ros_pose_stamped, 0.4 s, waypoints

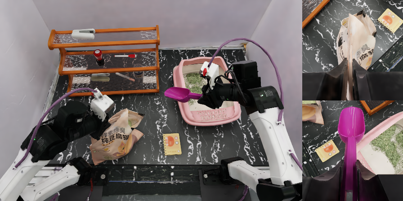R 231 -172 284, 42 69 -60, 87 -50 3, 20. L 144 174 251, 60 -54 -59, -68 -73 -3, 8. Camera -166 10 934, 51 1 -86, 0 -100 -1
right_pose: {position: {x: 0.2305, y: -0.1722, z: 0.2842}, orientation: {x: -0.770, y: -0.453, z: -0.397, w: 0.212}}
right_gripper: {position: 0.0205}
left_pose: {position: {x: 0.1445, y: 0.1743, z: 0.2513}, orientation: {x: 0.827, y: -0.334, z: 0.424, w: 0.155}}
left_gripper: {position: 0.0077}

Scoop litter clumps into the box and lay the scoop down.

right_pose: {position: {x: 0.2213, y: -0.1670, z: 0.2829}, orientation: {x: -0.762, y: -0.466, z: -0.382, w: 0.237}}
right_gripper: {position: 0.0000}
left_pose: {position: {x: 0.1563, y: 0.1684, z: 0.2722}, orientation: {x: 0.803, y: -0.331, z: 0.470, w: 0.157}}
left_gripper: {position: 0.0000}
